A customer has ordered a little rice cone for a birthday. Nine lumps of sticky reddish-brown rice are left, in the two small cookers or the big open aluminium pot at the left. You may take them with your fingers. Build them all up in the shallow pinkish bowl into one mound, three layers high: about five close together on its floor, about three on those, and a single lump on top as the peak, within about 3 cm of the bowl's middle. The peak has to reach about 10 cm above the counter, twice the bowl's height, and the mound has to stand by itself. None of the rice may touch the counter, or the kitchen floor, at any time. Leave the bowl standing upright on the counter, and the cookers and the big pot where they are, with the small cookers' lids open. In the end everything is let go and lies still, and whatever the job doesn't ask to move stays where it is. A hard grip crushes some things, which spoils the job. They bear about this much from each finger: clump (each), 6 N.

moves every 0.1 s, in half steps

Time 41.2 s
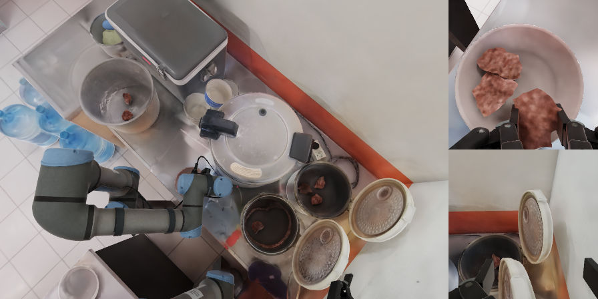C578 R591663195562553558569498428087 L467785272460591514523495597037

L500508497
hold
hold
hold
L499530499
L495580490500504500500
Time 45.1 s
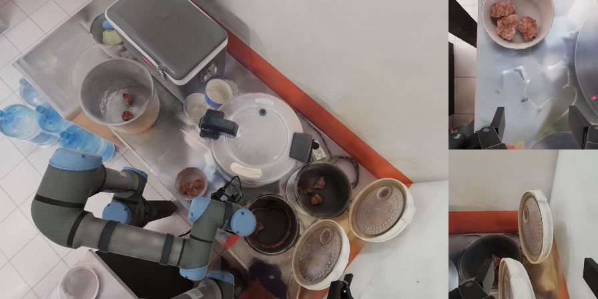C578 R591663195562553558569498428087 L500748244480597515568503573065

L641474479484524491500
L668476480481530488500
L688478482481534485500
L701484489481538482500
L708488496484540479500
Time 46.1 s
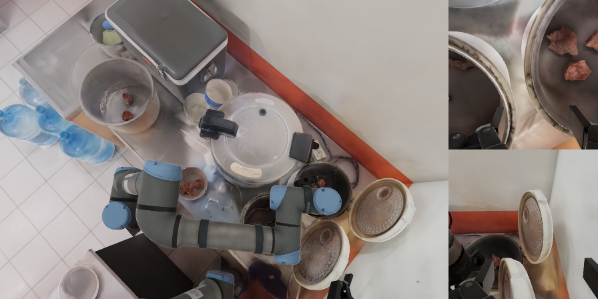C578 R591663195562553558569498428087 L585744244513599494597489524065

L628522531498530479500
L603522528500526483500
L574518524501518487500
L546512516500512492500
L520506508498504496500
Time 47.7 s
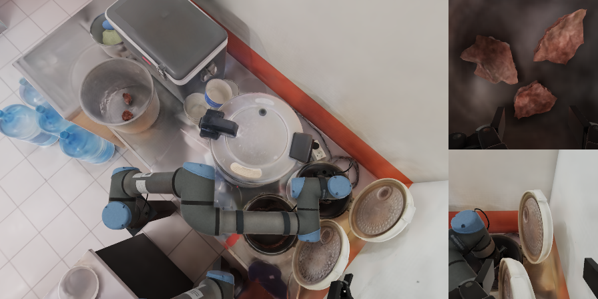C578 R591663195562553558569498428087 L609775251514598489599486507065

hold
L506524497
L511568491500502500500
L514586488499504499500
L508558491
L503518497
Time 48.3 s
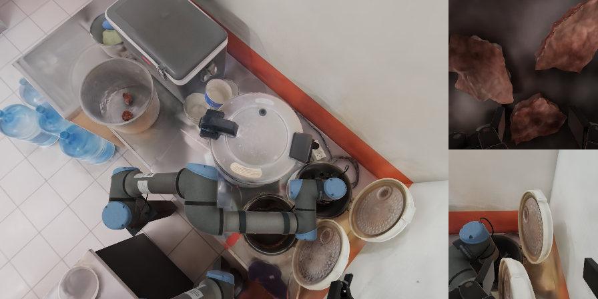C578 R591663195562553558569498428087 L611786249514598488599486505065

hold
hold
hold
L500500500501500501478
L500500500501500501478
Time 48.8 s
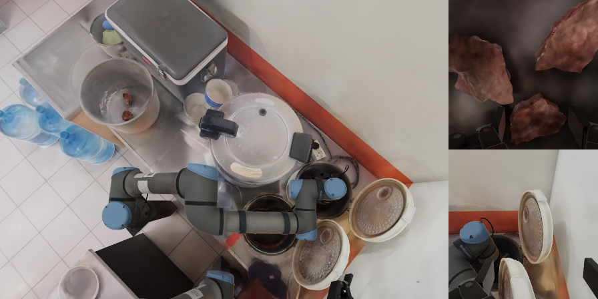C578 R591663195562553558569498428087 L611786249514598488599486505057

L500498500500500500479
L500500497500500500494
hold
L501494501
L499482501
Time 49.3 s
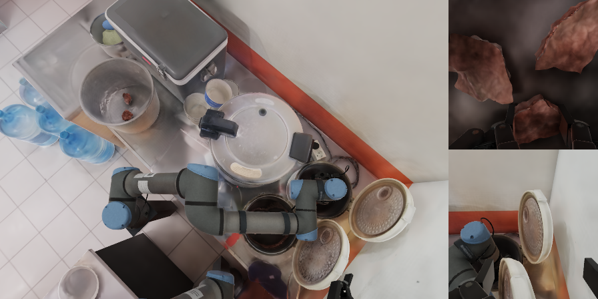C578 R591663195562553558569498428087 L611786249514598489599487505044

L497468503
L492436503500508500500
L490412505499516499500
L480392506499530499500
L473390508499538499500
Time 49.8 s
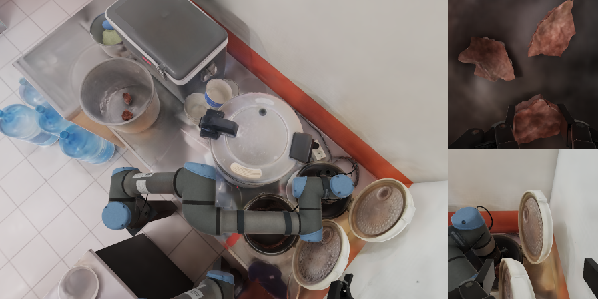C578 R591663195562553558569498428087 L608770250512598486599487492044

L462390505499542499500
L455394504499542499500
L442400503499542499500
L435404502501544499500
L425410498500542500500
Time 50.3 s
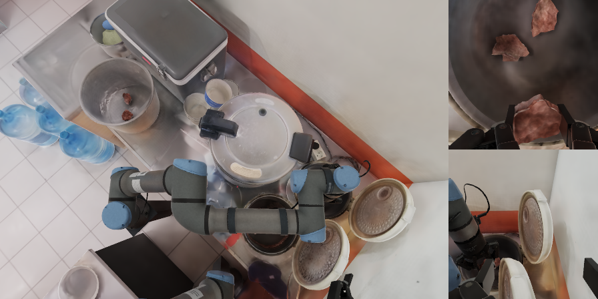C578 R591663195562553558569498428087 L596748250507598482590486459044

L419416495500542500500
L415422491499542499500
L412426491499544499500
L411430490499544499500
L411432487500544500500
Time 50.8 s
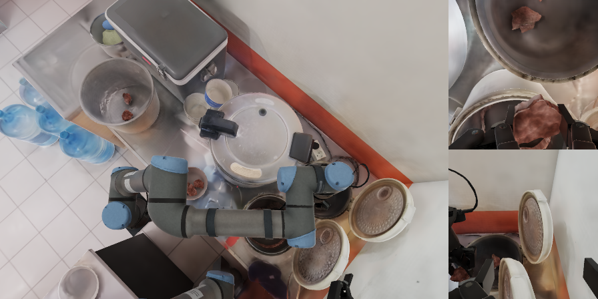C578 R591663195562553558569498428087 L576731249501598480571485431044

L442456492500526500500
L476480496500510500500
hold
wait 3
L496498499500502500500
L486498495501510499500
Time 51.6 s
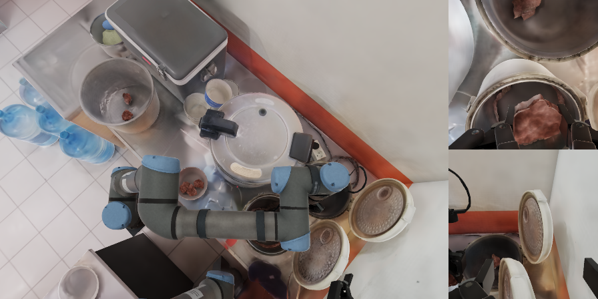C578 R591663195562553558569498428087 L571727248499598480565485425044

L470498488501520499500
L453498480503530497500
L436500475504538498500
L420502474504548498500
L406506474504554498500
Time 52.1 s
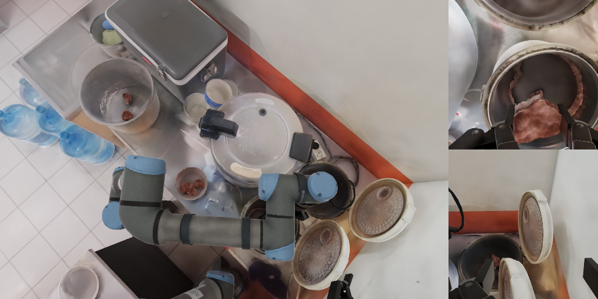C578 R591663195562553558569498428087 L557727243495598483541487410044

L393510473504560498500
L381518475504564498500
L372524478503568500500
L365530482503568500500
L361536487501568501500
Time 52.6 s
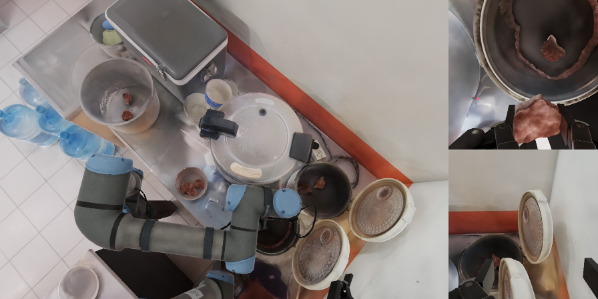C578 R591663195562553558569498428087 L528733238488599490490489401044

L360542494500568500500
L361548498499568501500
L367550503500564503500
L376552506500558503500
L389550510500552503500
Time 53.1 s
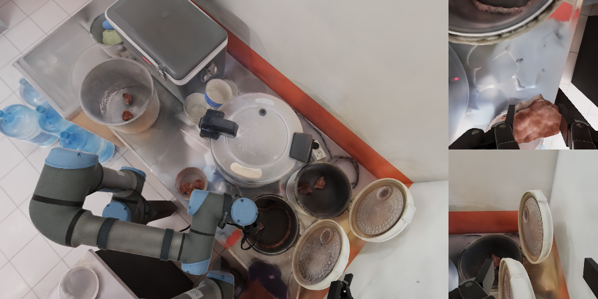C578 R591663195562553558569498428087 L497744238483598497443488419044

L403546510500546503500
L422540509500538503500
L442530509499528501500
L465520505499518501500
L484508502500508500500
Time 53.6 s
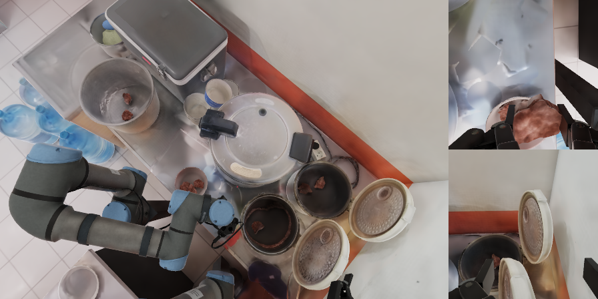C578 R591663195562553558569498428087 L482751240481598501425486435044

hold
hold
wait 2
L493518521
L469560573500504500500
L430610638500506500500
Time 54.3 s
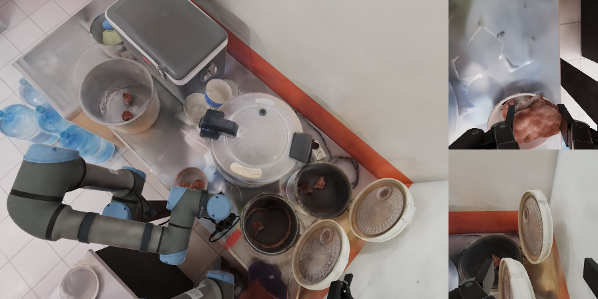C578 R591663195562553558569498428087 L479758248481598501424486437044

L386642676499508499500
L355648671499508499500
L351628637500508500500
L386586585500506500500
L446538537
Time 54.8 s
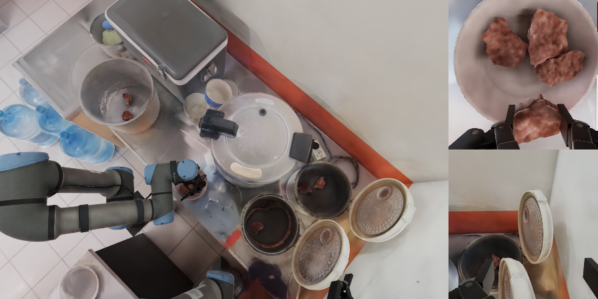C578 R591663195562553558569498428087 L451786279482598502420486441044

L487508507
hold
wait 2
L504518498501502499500
L506556494501508493500
L504590490501512487500
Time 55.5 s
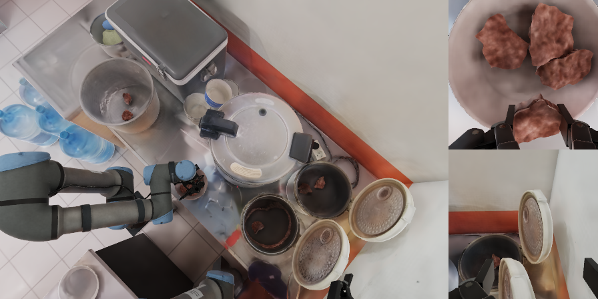C578 R591663195562553558569498428087 L451792279485599503418489443044

L498580490501512487500
L497540494501506493500
L499510499
hold
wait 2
L500500500500500500509
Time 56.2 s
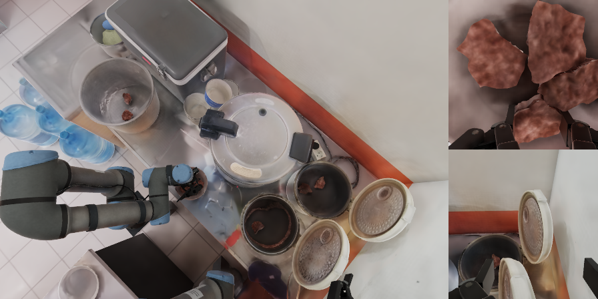C578 R591663195562553558569498428087 L451799278490599504416493447044

L500500500500500500509
L500500500500500500509
hold
L501484499
L503470497
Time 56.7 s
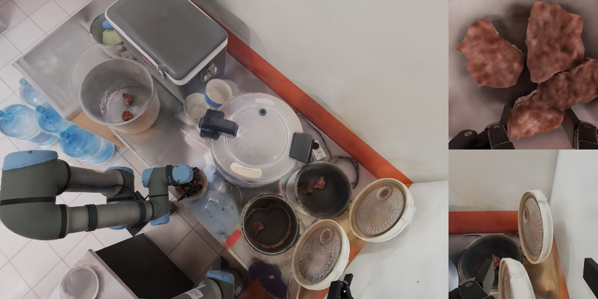C578 R591663195562553558569498428087 L450798278489599504416493447052

L512438487499494499500
L521422478499490499500
L536404462498480496500
L544404451500474494500
L555404442500470494500
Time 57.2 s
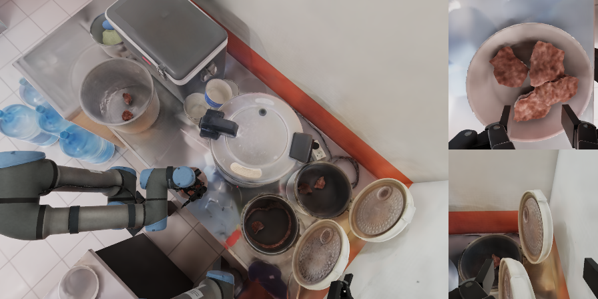C578 R591663195562553558569498428087 L457779270491600502424494436052

L559410440500470494500
L565414440500470494500
L566418439500470494500
L572420442500470494500
L575422444498470496500
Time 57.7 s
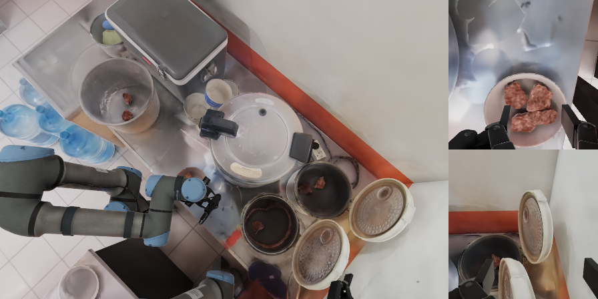C578 R591663195562553558569498428087 L473760257495600500441497419052

L579422448498470496500
L581424450498470496500
L585424457500470494500
L587426461500470494500
L590424469500470494500
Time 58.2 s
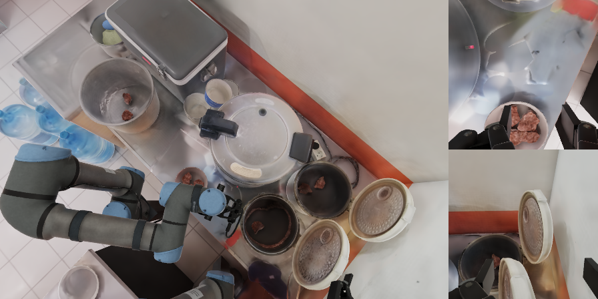C578 R591663195562553558569498428087 L492743246499600499462499407052

L591426474500470494500
L593424483500470494500
L593424489498470496500
L595424499498470496500
L595426505500470497500
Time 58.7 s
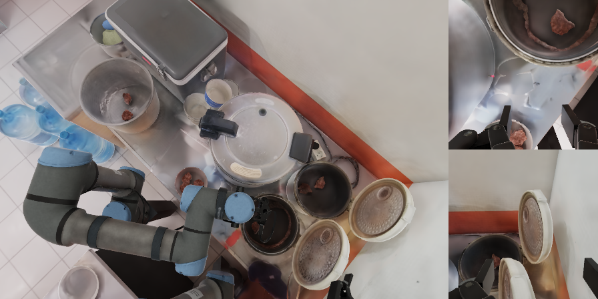C578 R591663195562553558569498428087 L514725243504600499486499401052

L595426513501470496500
L595426519500470494500
L558454514500482497500
L523482508500492500500
hold
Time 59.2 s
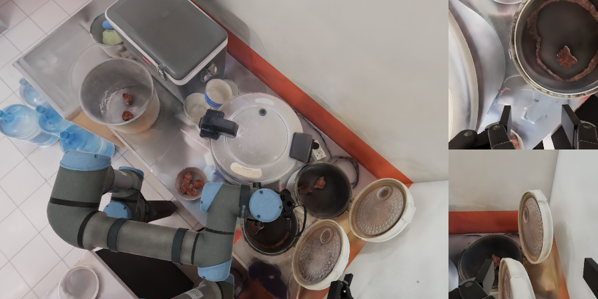C578 R591663195562553558569498428087 L528714246506600500501500400052

hold
L516504501500498497500
L554514504501488496500
L609532513501474493500
L662556521504462490500
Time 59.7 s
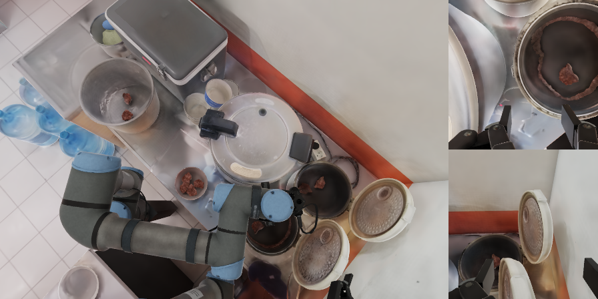C578 R591663195562553558569498428087 L541718247509600501511500401052

L697582530504452487500
L717608538504446484500
L723634546502442483500
L714654554502442483500
L695666559501442482500
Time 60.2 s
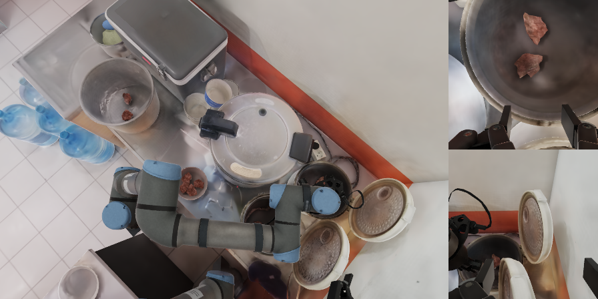C578 R591663195562553558569498428087 L590746256519598510552499415052

L664664559500448483500
L630652555498454484500
L593622544500466489500
L556580528500478492500
L523536514501490496500
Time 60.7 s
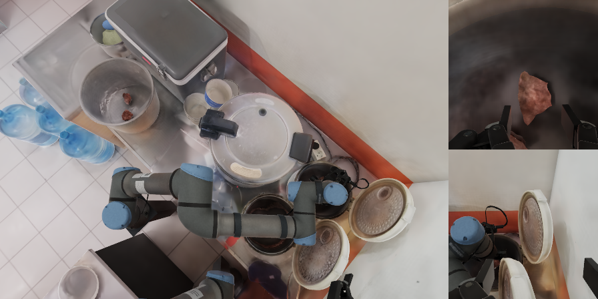C578 R591663195562553558569498428087 L614774266525595516574492433052

L506510506
hold
hold
hold
L507524504
L520566511
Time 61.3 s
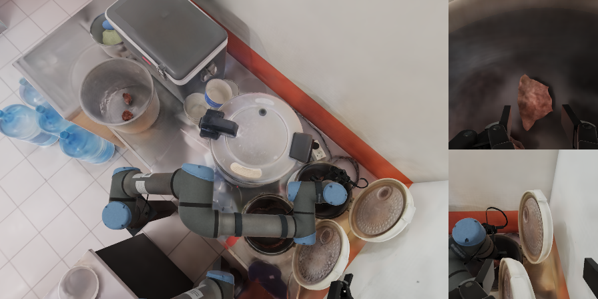C578 R591663195562553558569498428087 L615777267525595517575492434052

L524584515
L514556511
L504516504
hold
hold
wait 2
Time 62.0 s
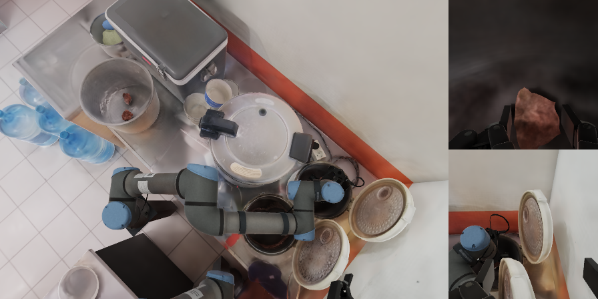C578 R591663195562553558569498428087 L617785268525595517575492434052

L500500500499500501480
L500500500499500501480
L500500500500500500481
hold
hold
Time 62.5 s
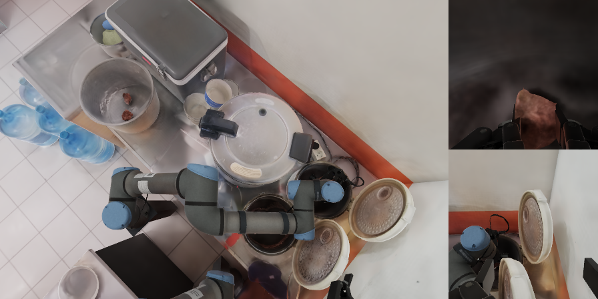C578 R591663195562553558569498428087 L617786269525595517575492434033

L501494499
L497480497
L496466496
L488436492500506500500
L483418489501514499500
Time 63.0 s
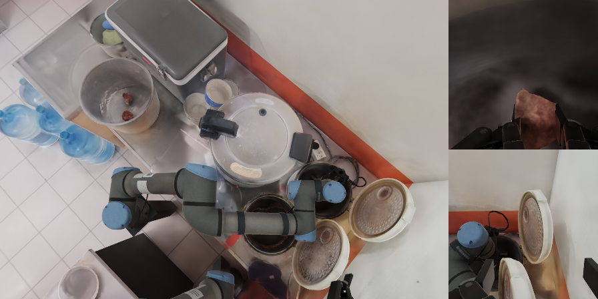C578 R591663195562553558569498428087 L616779268525595516573492433033

L468394481501528496500
L454392476501536496500
L437396465501540496500
L428404459501540496500
L419414451501540496500
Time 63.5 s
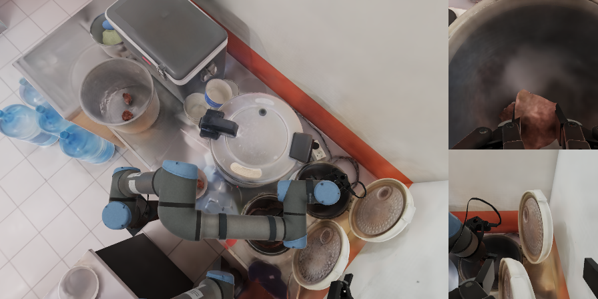C578 R591663195562553558569498428087 L603756261532594509551491414033

L418418450501540496500
L415422447501540496500
L415422447501540496500
L417422446501540496500
L417424446501540496500
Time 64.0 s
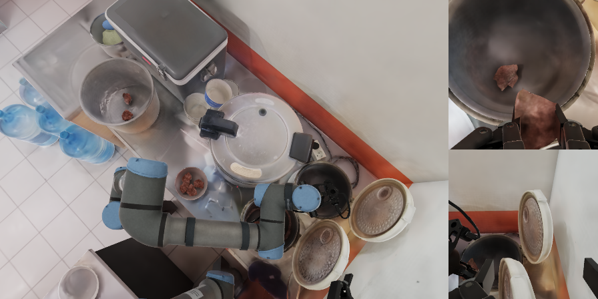C578 R591663195562553558569498428087 L584738249536593499521491403033

L447452466501526496500
L478480485500510497500
hold
hold
hold
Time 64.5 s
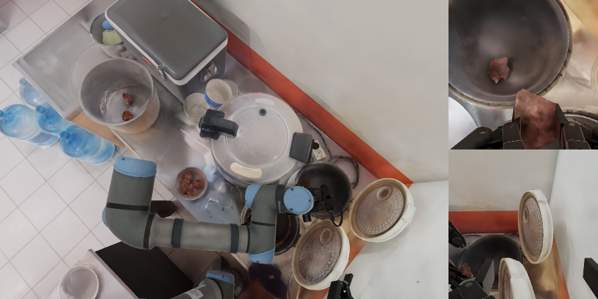C578 R591663195562553558569498428087 L579733246537593496513491401033

L487498499500504500500
L452488496500512503500
L401474491502526504500
L350462490502536507500
L307464488502546507500
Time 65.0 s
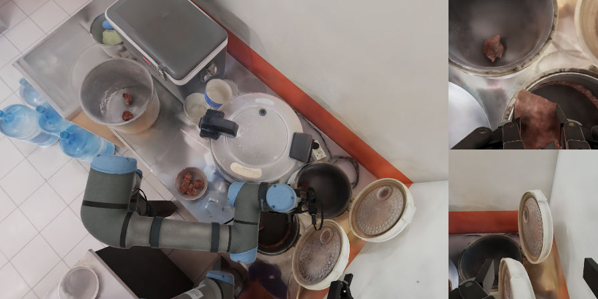C578 R591663195562553558569498428087 L559729244533594491496492400033

L276474486502552507500
L258490485500558506500
L253508484499558504500
L262526484496556502500
L283538487496550499500
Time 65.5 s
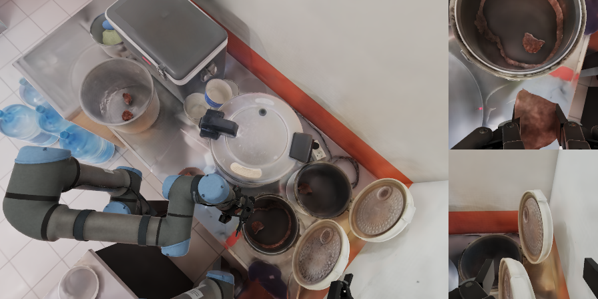C578 R591663195562553558569498428087 L505730240523595477453490412033

L317544489496542499500
L361542490497532500500
L415530494497520500500
L462514497500508500500
L489504500
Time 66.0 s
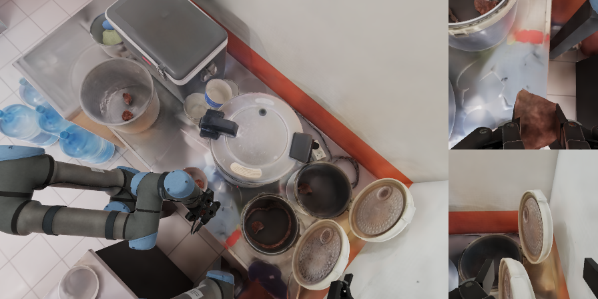C578 R591663195562553558569498428087 L481736238518594472437489423033

hold
hold
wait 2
L503524520
L505582571501498501500
L491656635504496501500
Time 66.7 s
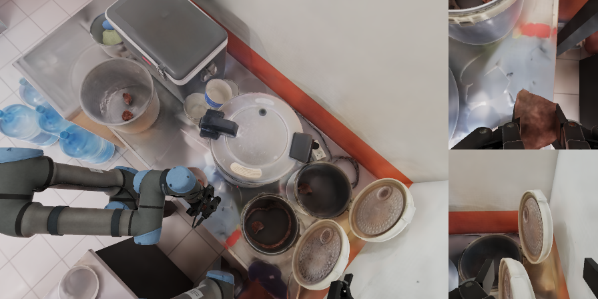C578 R591663195562553558569498428087 L481745246518594473438490422033

L454708677506492500500
L413714679506492500500
L391684647503492500500
L410620591
L456554538
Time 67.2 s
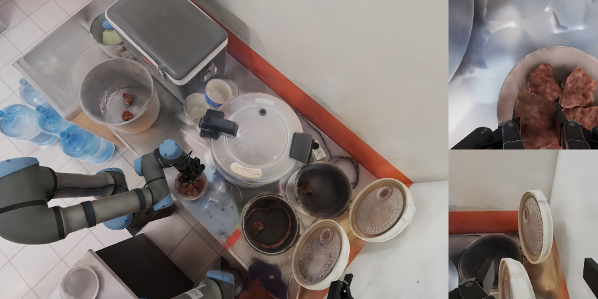C578 R591663195562553558569498428087 L463784278519595477442492419033

L490512507
hold
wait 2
L503514500
L504544501504504496500
L503570500507506493500
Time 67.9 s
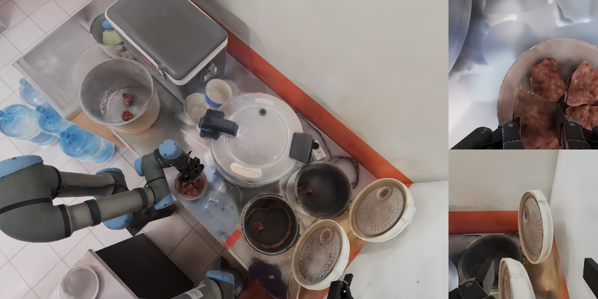C578 R591663195562553558569498428087 L463790279521595477441494419033

L500564500508506491500
L499534499
L500508500
hold
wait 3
L501500501500500500509
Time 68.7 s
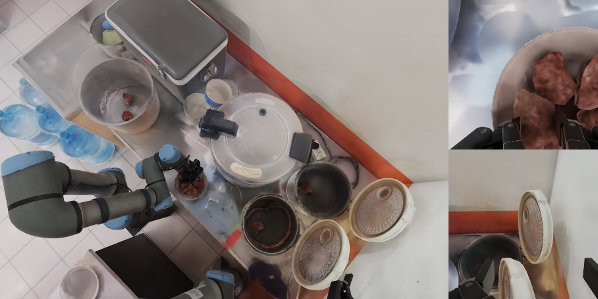C578 R591663195562553558569498428087 L463796279523595480440498420033

L500500500500500500509
L500500500500500500509
hold
L497484503
L493470504
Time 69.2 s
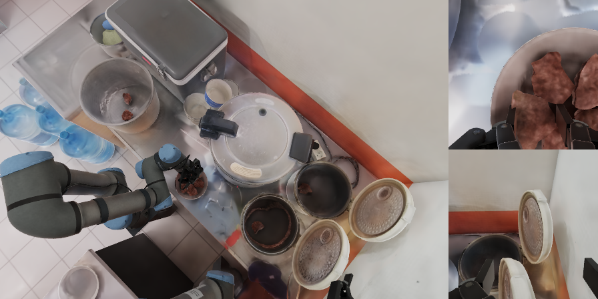C578 R591663195562553558569498428087 L463794279523595480439498420042

L485440516500494500500
L477424522499488501500
L461410538500478503522
L450412547502472504522
L441416560503468503521
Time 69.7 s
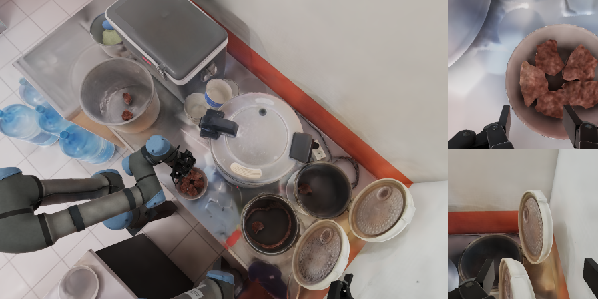C578 R591663195562553558569498428087 L455777286524596483451497413059

L437422564501470501509
L432428565500470503500
L431430567502470504500
L431432567502468504500
L430432568503468503500
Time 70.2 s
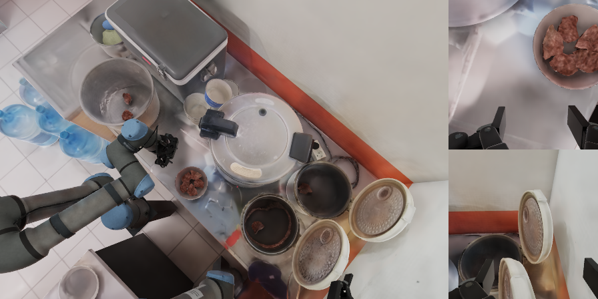C578 R591663195562553558569498428087 L439760301524596490474497403064

L430432568502468504500
L431430570502470504500
L432428568500470503500
L434430567500470503500
L432428565502470504500
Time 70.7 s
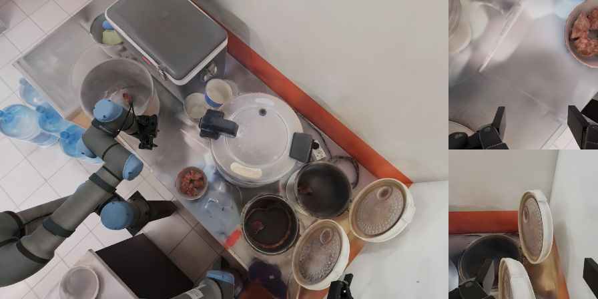C578 R591663195562553558569498428087 L423744317523597497499497400064

L432428565502468504500
L435424565502468504500
L437424564500468503500
L438422562502470504500
L437422561502470504500
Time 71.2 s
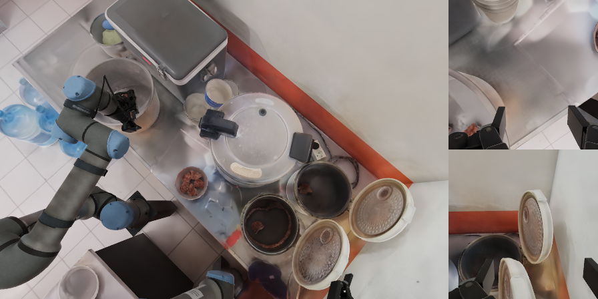C578 R591663195562553558569498428087 L409726332520598504523499403064

L439420561502470504500
L441420560500468503500
L464450538500480503500
L485480516499492501500
hold
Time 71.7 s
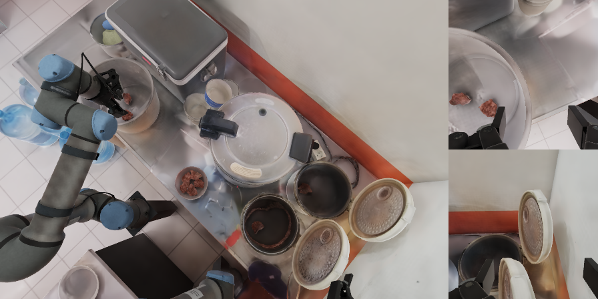C578 R591663195562553558569498428087 L400714341517598507539500408064

hold
hold
L495516511500496500500
L483558541497484503500
L462620575493468507500
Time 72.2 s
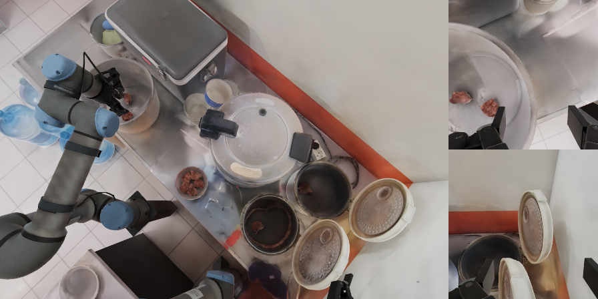C578 R591663195562553558569498428087 L398720345516598507544499410064

L437678595490454510500
L413716591489444512500
L396736572488440513500
L387736544488440513500
L392712518489446512500
